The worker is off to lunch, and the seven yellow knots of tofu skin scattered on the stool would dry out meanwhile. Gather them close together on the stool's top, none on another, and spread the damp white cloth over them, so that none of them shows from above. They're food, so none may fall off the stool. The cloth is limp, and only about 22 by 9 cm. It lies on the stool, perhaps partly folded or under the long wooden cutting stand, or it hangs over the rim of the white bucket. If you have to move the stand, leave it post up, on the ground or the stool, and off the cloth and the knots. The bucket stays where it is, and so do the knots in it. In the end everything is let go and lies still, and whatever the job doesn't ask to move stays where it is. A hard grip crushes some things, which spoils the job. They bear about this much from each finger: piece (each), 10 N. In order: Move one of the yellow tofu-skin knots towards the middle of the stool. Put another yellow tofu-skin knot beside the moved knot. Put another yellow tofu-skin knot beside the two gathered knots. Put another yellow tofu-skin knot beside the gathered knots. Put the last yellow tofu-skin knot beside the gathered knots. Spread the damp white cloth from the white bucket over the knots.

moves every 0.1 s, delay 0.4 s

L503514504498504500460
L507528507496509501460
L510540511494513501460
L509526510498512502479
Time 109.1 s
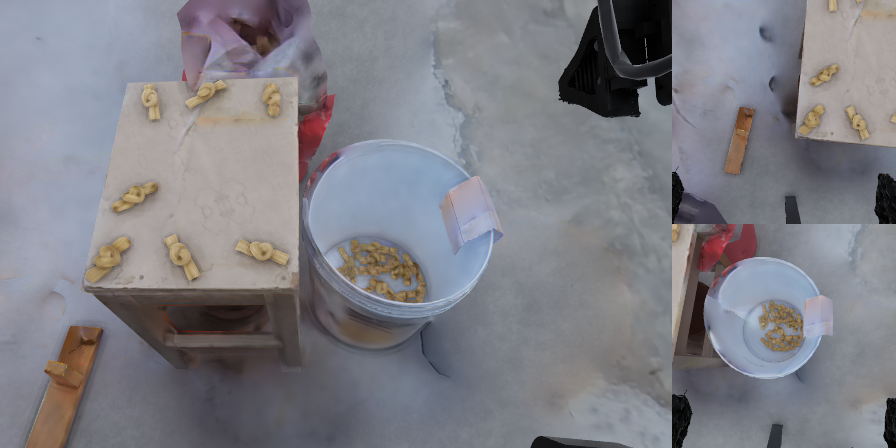C562 R560561315489587548599504516094 L424561296497588548600500507094

L508524514500512502489
L509527516500514502500
L511537516497516502500
L509527514498513501500
L509528515499513501500
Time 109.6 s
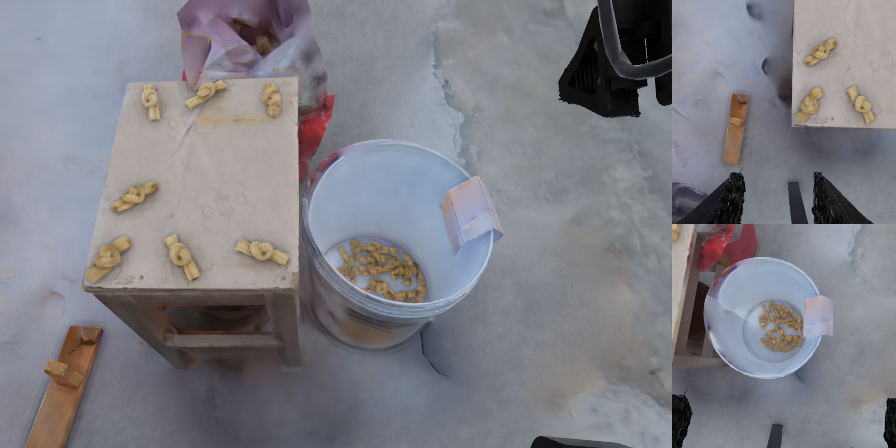C562 R560561315489587548599504516094 L426573297501591541600499499035

L510530516499514501500
L513539516496517501500
L511529514497514500500
L510530514498514500500
L511531513498514500500
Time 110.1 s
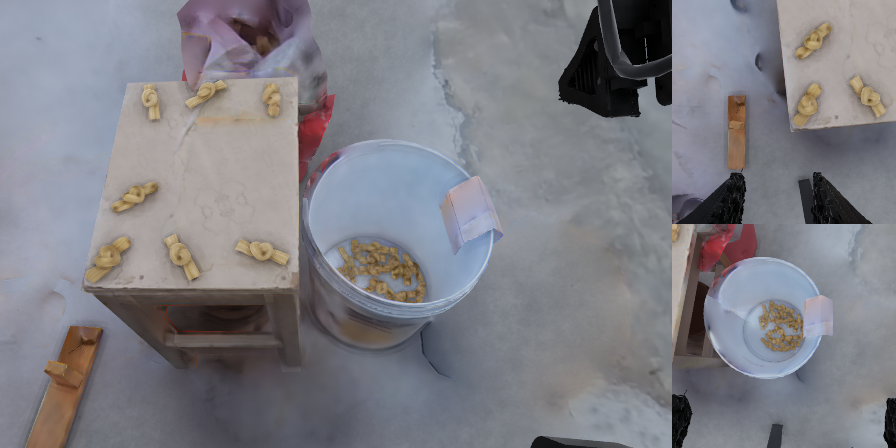C562 R560561315489587548599504516094 L429585301504593536599501485035

L514540514496517500500
L512531511497513500500
L511531511497513500500
L510530510498513500500
L510534509497513499500
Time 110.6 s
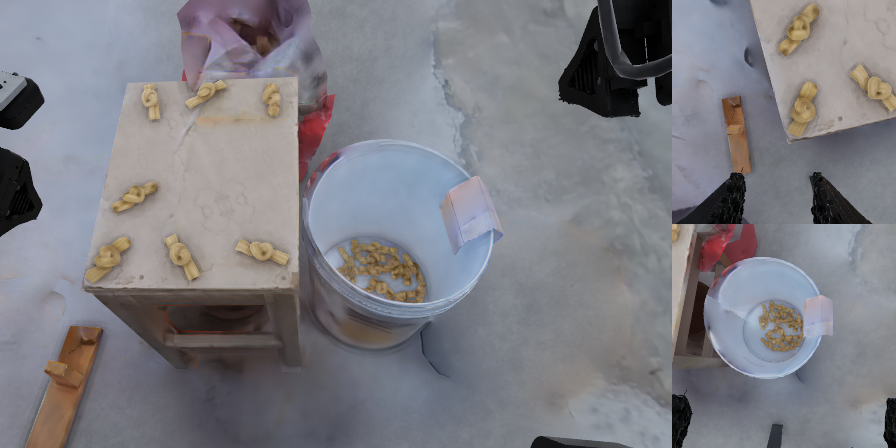C562 R560561315489587548599504516094 L432599306508596528595501470035

L510533506496512499500
L508526505498509499500
L507520504500507499500
L506518502500505499500
L506516501500504498500
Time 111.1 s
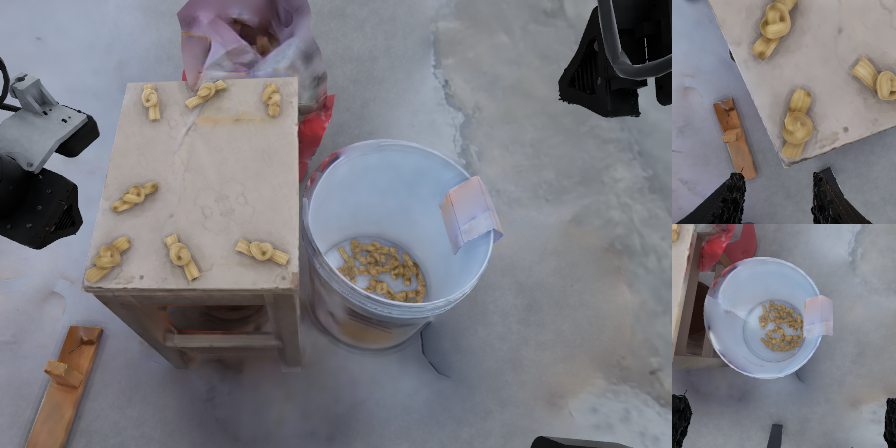C562 R560561315489587548599504516094 L435612309510597521591500458035

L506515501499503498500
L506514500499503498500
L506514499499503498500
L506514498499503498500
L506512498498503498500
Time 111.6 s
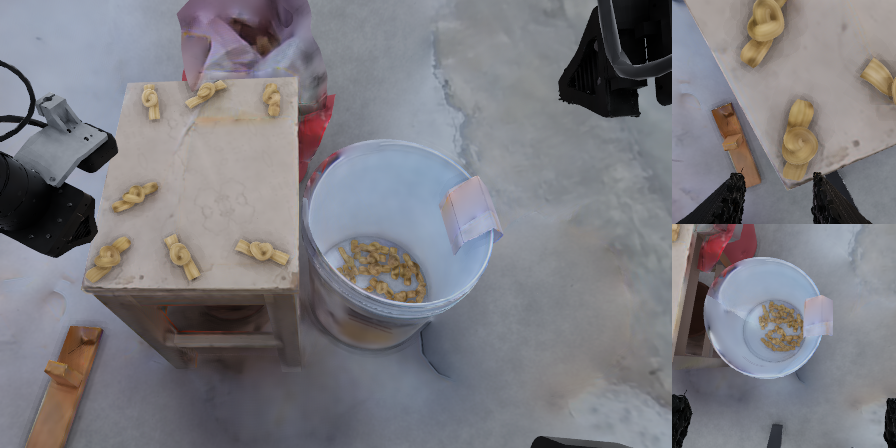C562 R560561315489587548599504516094 L436619311510597521589500454035

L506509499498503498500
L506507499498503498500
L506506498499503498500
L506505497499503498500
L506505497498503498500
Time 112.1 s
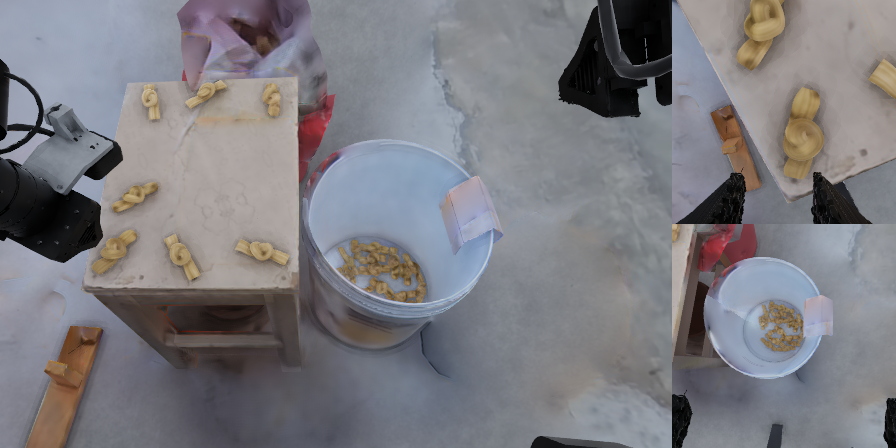C562 R560561315489587548599504516094 L436622311511597521589501454035

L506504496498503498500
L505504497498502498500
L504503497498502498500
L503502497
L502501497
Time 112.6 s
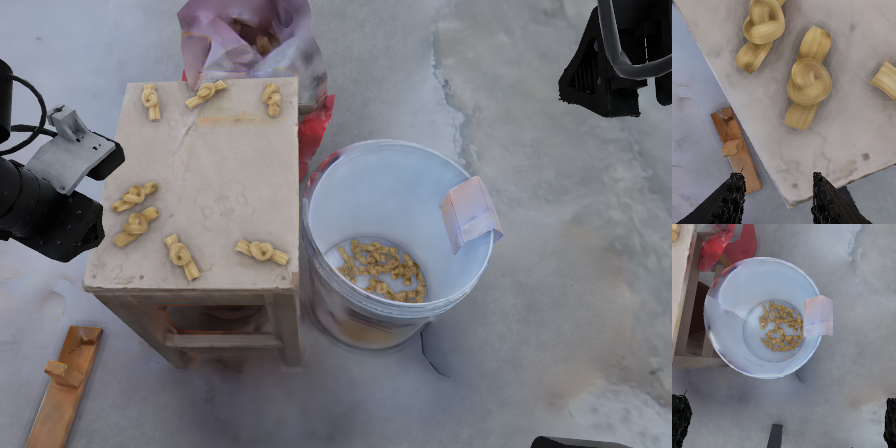C562 R560561315489587548599504516094 L437623311511597522588501453035

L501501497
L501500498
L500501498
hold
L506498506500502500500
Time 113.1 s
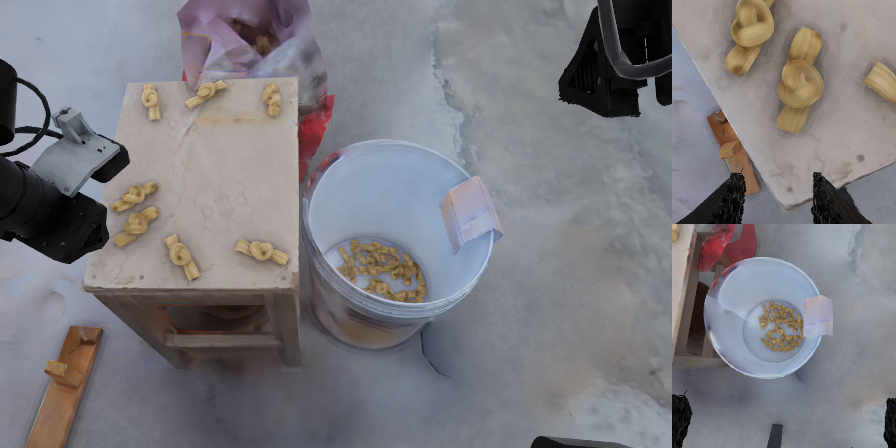C562 R560561315489587548599504516094 L438623311512597521587499451035

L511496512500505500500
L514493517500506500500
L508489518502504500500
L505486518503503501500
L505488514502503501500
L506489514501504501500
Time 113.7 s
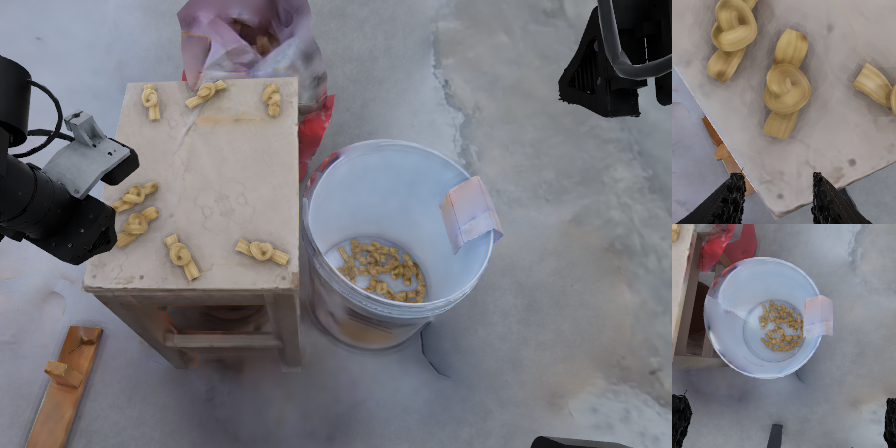C562 R560561315489587548599504516094 L441625312514597517585497447035

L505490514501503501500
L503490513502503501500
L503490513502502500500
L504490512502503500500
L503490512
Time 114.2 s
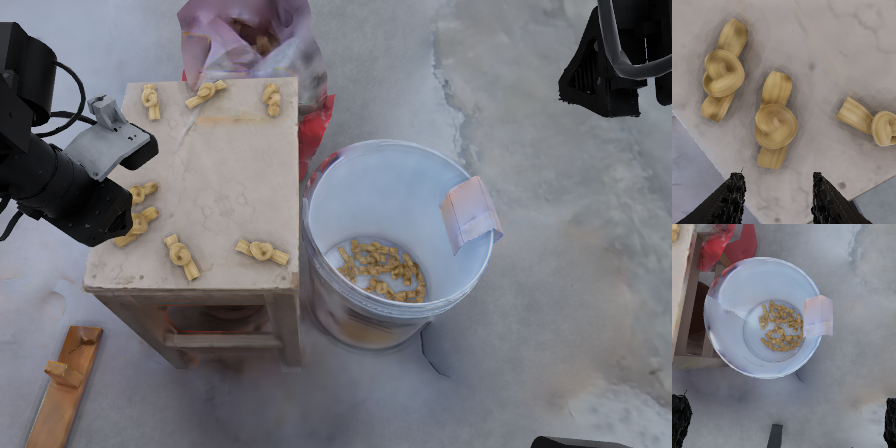C562 R560561315489587548599504516094 L444623317515597517582498443035

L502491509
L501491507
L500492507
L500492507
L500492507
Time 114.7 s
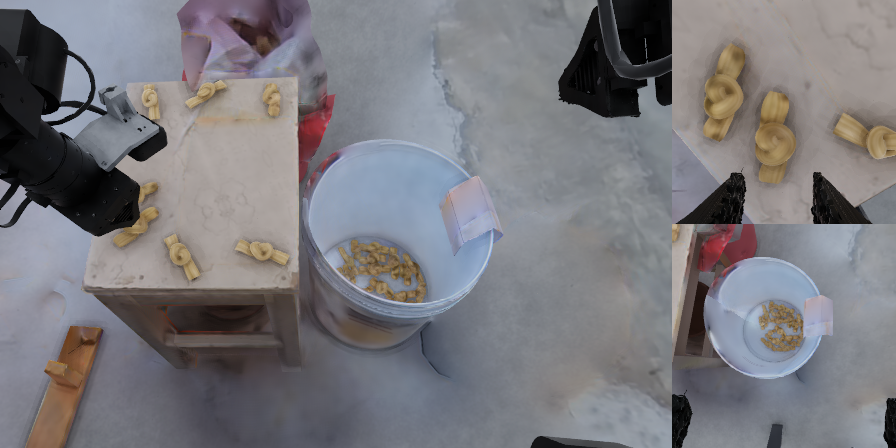C562 R560561315489587548599504516094 L445622319515597517581498441035

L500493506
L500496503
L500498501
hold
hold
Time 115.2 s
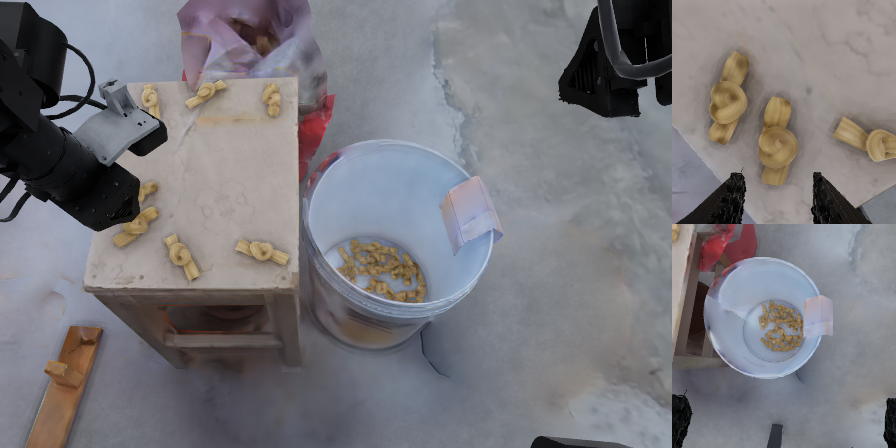C562 R560561315489587548599504516094 L446621320515597518580499441035

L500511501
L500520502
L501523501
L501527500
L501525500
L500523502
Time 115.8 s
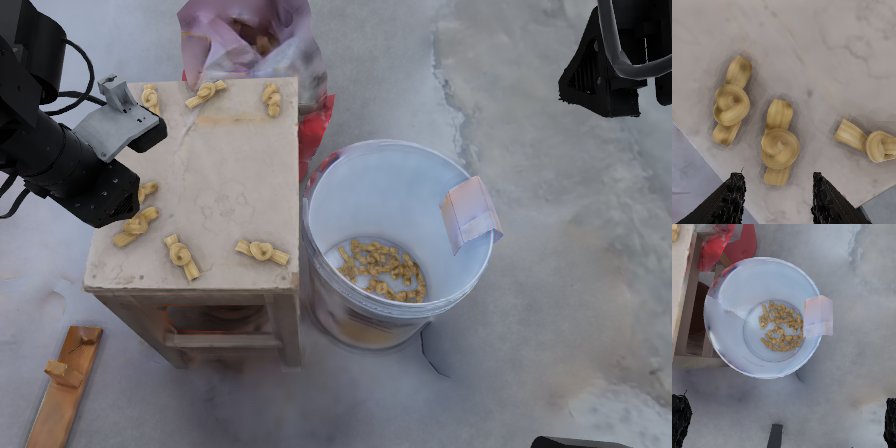C562 R560561315489587548599504516094 L446621320515597518580498441035

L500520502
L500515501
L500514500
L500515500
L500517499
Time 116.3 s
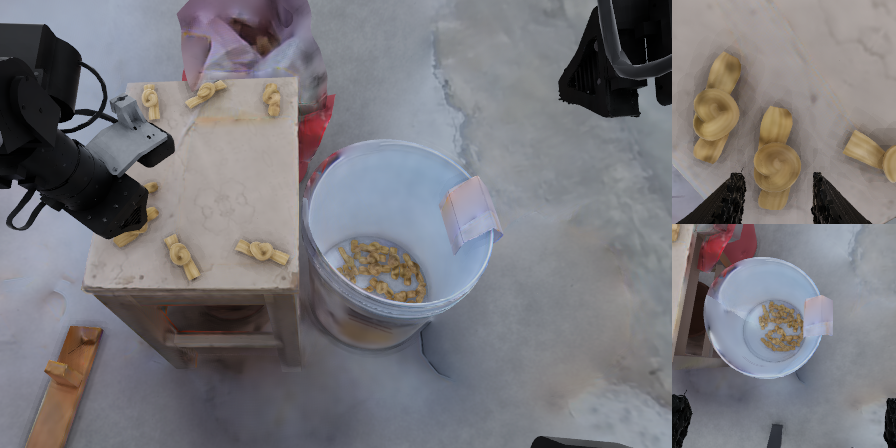C562 R560561315489587548599504516094 L446629321516597517580497440035

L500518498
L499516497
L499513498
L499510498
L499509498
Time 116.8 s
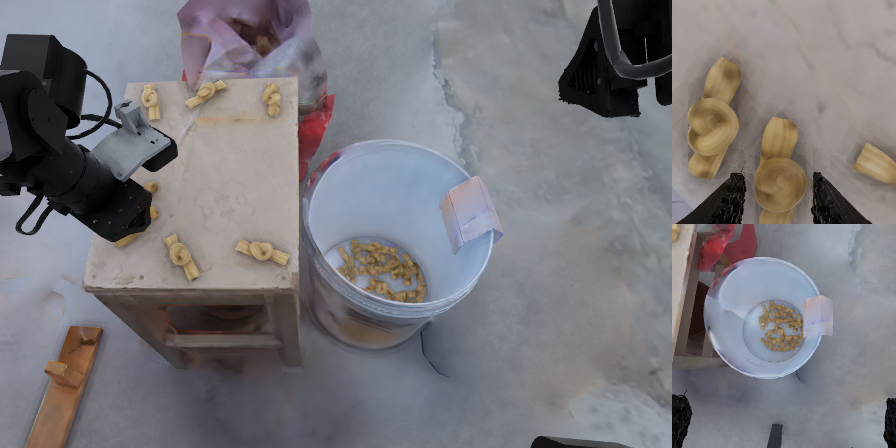C562 R560561315489587548599504516094 L446631321516597517580498440035

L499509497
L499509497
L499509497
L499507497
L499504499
